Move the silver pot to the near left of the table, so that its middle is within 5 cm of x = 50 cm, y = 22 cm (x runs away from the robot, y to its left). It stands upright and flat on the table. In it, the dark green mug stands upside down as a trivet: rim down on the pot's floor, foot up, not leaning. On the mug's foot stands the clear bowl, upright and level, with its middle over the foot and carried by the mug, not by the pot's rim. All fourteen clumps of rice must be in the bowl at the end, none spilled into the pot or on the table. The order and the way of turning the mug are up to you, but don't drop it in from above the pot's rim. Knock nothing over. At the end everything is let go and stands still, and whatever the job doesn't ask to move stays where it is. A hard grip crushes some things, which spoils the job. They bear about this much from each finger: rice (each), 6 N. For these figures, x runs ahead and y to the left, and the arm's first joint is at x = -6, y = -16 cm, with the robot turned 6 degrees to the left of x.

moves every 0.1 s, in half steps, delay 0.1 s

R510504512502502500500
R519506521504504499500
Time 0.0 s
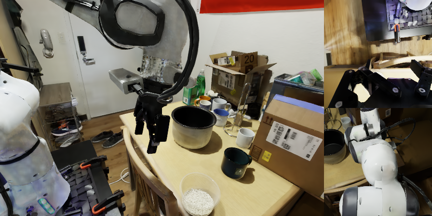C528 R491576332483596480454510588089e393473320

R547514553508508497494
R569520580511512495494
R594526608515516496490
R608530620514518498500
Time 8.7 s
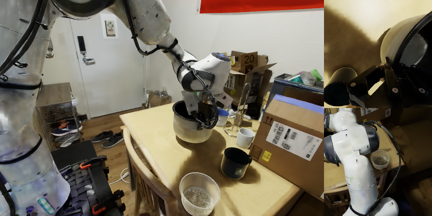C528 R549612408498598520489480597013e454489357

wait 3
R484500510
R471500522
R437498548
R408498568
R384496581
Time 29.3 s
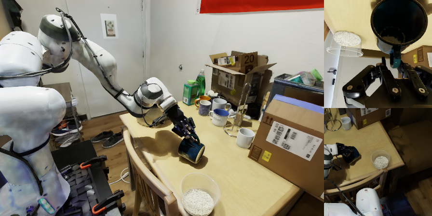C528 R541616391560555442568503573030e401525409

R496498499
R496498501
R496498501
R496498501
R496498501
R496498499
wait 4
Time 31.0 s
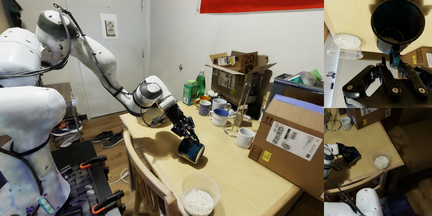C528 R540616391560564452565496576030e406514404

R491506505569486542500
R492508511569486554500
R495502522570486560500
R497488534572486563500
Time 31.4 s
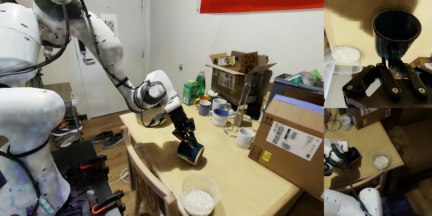C528 R539621388545584470563493577030e420498390

R501472538570488560500
R499470536564488560500
R502474531558486559500
R505486523554486558500
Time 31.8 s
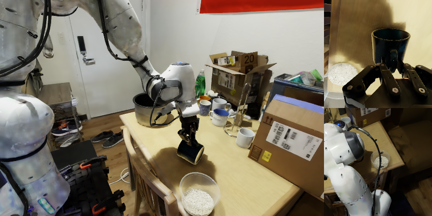C528 R537617392511599508562487577030e440483363

R506504515550488558500
R509518511546488559500
R513528508544490559500
R519538507542490560500
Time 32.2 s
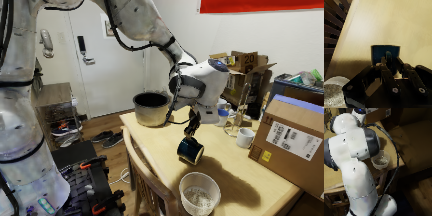C528 R535612393484593532561484578030e449485354

R524546503542492560500
R526554502542492562500
R526558500541490564500
R526562500539490564500
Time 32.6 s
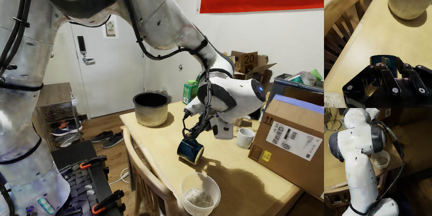C528 R534610394452570553561482578030e466498350

R528566500539490564500
R529570498534492557500
R527570498529492553500
R523568495518494541500
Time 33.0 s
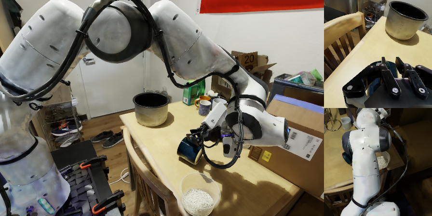C528 R535612395436546561560481577030e479514346

R521562497510496532500
R518554499501500522500
R516546498496502516500
R512542498492504513500
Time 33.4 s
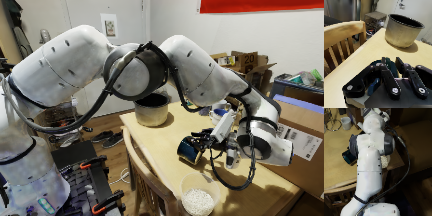C528 R536614395430534562559480578030e486527343

R510540497490504511500
R509540495490506511500
R505540495492504511500
R501536494495504507500
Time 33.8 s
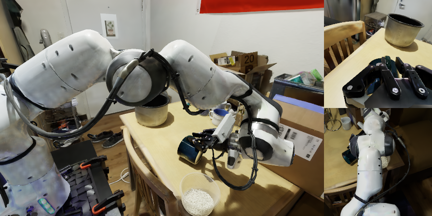C528 R537617394430534562561484578030e487531342

R501526496497502506500
R500512500
hold
hold
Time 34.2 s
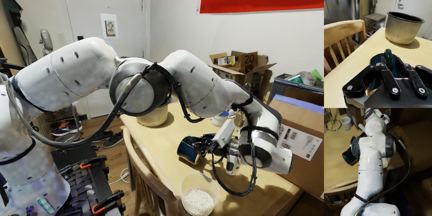C528 R537620394429532563562486577030e488534342

hold
hold
hold
hold
R498500500498500498471
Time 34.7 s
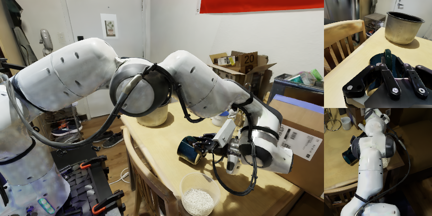C528 R538619394429533563562486577030e488534342

R498500500498500498471
R498500500498500498473
R498500500498500498483
R498500500498500498487
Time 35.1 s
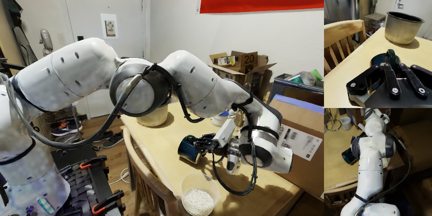C528 R538619394429533563562486577014e488534342

R496500499498500498487
R496500497498500498487
R496500497
R496500497
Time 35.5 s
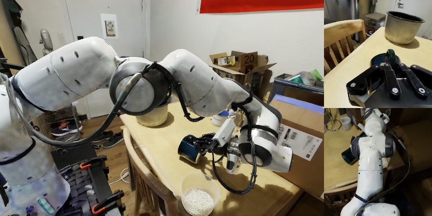C528 R538619395430534563562486577014e487533342

R497500495
R499500496
R499484496498498498490
R498470498495500495490
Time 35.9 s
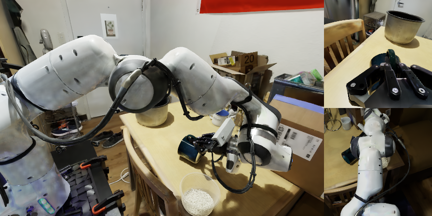C528 R538619394430535562562486577014e486530343

R485440518484500484490
R470412542475502474490
R443390577465502463490
R417376603458502456490
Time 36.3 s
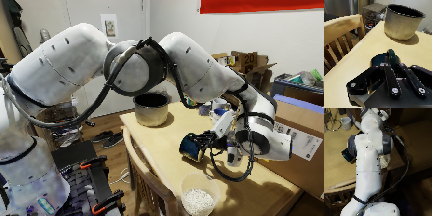C528 R538614398436549559561487578014e479518348

R397374615452506453490
R385376617450508453490
R381386611450510453490
R386394605452510453490
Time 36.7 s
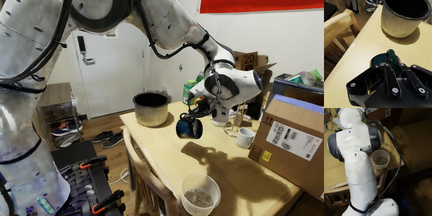C528 R527598418454578542558491581014e458492356

R392410606456512455490
R399424613458512456490
R402446623461512458490
R407464632465510463490
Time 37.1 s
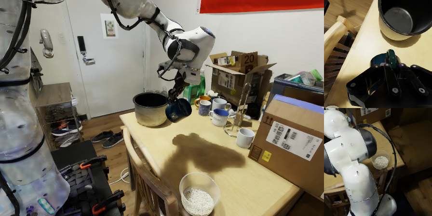C528 R511587436476594522559496581014e437480357

R409480641469510465490
R417492644472510468490
R422496649472510470490
R428498655472510470490
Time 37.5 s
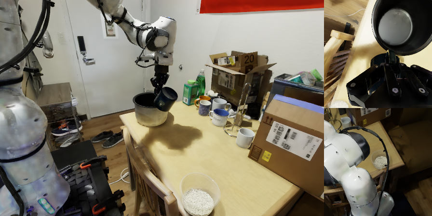C528 R493585455494600507560498580014e429479362

R437498659474510470490
R439502659472510472490
R452502641475510476490
R462500624476510481490
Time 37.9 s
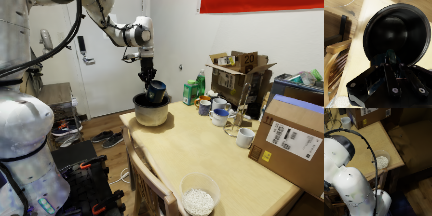C528 R480586475509599496560498580014e426484373

R483500595482510485490
R496496570485508490490
R508494546489508492490
R512492528492506497490
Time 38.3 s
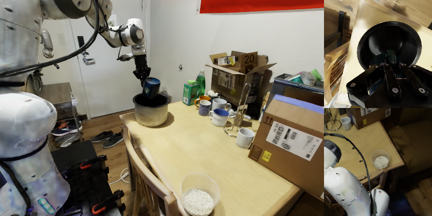C528 R475587486515598489561499579014e425490383

R511490520494506497490
R510490514494506499490
R509490511494506499490
R509492511494506499490
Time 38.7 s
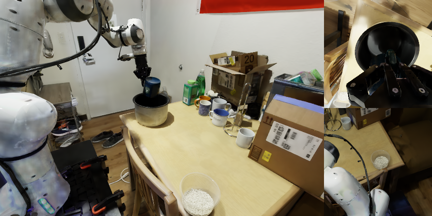C528 R476587486515598488562500578014e425492385

R508492515
R507488519
R506484517
R502484512
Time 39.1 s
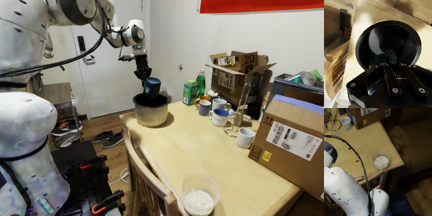C528 R477587487516598485564501577014e426493387

R501488506
R498494502
hold
R499502496
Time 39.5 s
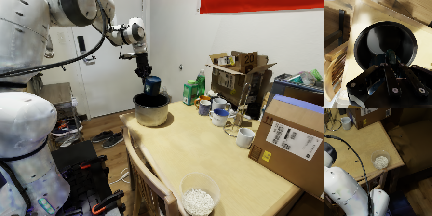C528 R477586489516598486564501577014e426494387

R499502496
R499502496
R499502496
R499502496
R499502496
R499502496
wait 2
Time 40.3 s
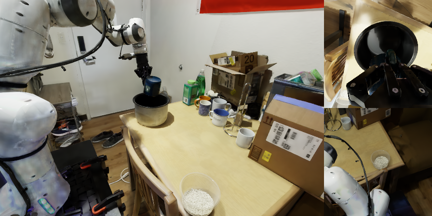C528 R477586488516598486564501577014e426494387

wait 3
R500514500
R500532502
R502570502
R503602505
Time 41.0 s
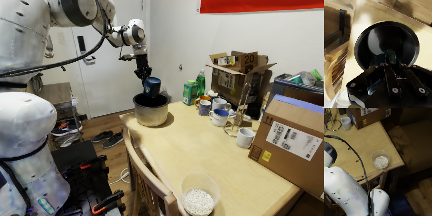C528 R477589487515598486564501577014e427495388

R505628507504500501490
R507640509
R507642511
R507638511
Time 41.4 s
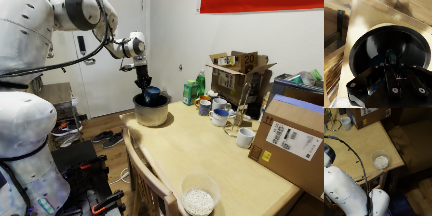C528 R477608487515598486563501578014e428499391

R506622513
R508606513
R508578513506502503490
R508556513508502503490
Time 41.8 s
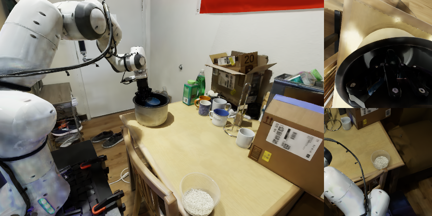C528 R477626488514598487563501578014e430505396

R509540511509502505490
R505536509509502509490
R501536508509502511490
R499540508510502514490
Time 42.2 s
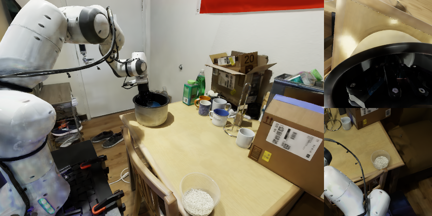C528 R478630488513599490563500577014e432507397

R499538508510500514490
R497538506509500511490
R497536504507500509490
R498534502505500509490
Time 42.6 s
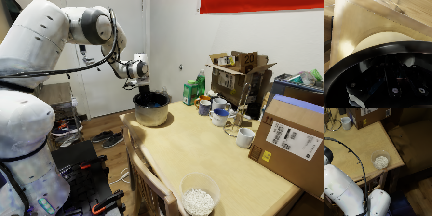C528 R478631489510599493564499577014e433507396

R496532501503500508490
R498530502501500508490
R498530502501500506490
R498530502501500506490
